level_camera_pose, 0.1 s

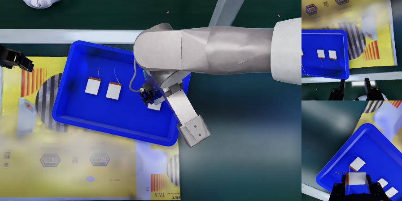R 24 765 178, 1 100 0, -88 1 -48, 41. L -270 674 220, 21 98 0, -95 20 22, 41. Camera 854, 0 98 21, 100 0 0
R506691295501600500412501452041 L433669305521598500405520522041

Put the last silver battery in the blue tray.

R499692296501600500435501424030 L433669305521598500405520522040
